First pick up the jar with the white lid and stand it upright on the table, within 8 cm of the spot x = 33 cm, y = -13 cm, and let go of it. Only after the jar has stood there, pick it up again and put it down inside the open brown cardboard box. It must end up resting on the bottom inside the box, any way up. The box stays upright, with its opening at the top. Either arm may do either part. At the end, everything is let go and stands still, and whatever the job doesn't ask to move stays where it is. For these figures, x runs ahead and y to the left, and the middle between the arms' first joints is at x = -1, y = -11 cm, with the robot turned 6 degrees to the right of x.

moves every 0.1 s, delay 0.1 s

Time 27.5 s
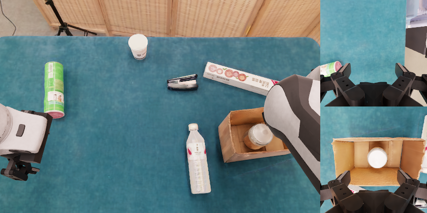C568 R579652299504600502401504488085e548540193 L424646276500600500492500400085e420547162

R492501499498498505500
R494501500498498504500
R496500501
R498501502
R499501502
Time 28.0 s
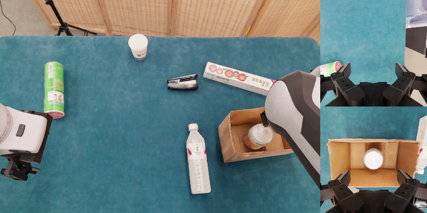C568 R577652298500600500401500486085e548540193 L424646276500600500492500400085e420547162

R500502502
R501502501
R501502501
hold
hold
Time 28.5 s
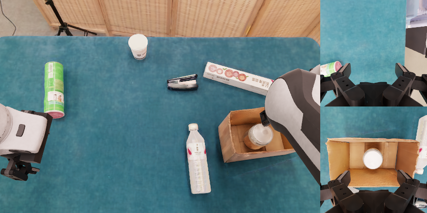C568 R577652299500600500401499486085e549540194 L424646276500600500492500400085e420547162

hold
hold
hold
hold
hold
